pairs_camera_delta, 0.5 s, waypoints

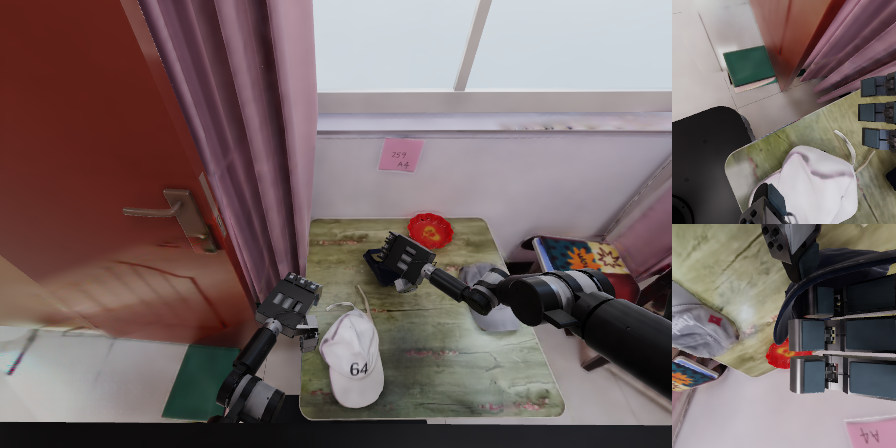R 243 147 1053, 61 28 74, 18 86 -47, 0, tips -113 -76 121, -90 -86 111, -57 -91 106, -34 -107 98. L -90 289 870, -13 82 55, -30 -56 77, 114, tips -111 41 144, -162 175 127, -136 197 129, -110 216 121. Base. Camera 1088, 0 -66 -75

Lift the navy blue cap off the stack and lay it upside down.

R: position x=+0 y=-1 z=+1 rotation rx=+0.1 ry=+0.0 rz=+0.0 grip=+18 thumb thumb_x=+1 thumb_y=+5 thumb_z=+5 index index_x=-3 index_y=-6 index_z=+13 middle middle_x=-13 middle_y=-19 middle_z=+17 ring ring_x=-14 ring_y=-22 ring_z=+17 | L: rotation rx=+0.0 ry=-0.1 rz=+0.0 thumb thumb_x=+0 thumb_y=+0 thumb_z=+0 index index_x=+0 index_y=+0 index_z=+0 middle middle_x=+1 middle_y=-1 middle_z=+0 ring ring_x=+0 ring_y=+0 ring_z=+0 | base forward=+0 left=+0 turn_left=+0.0
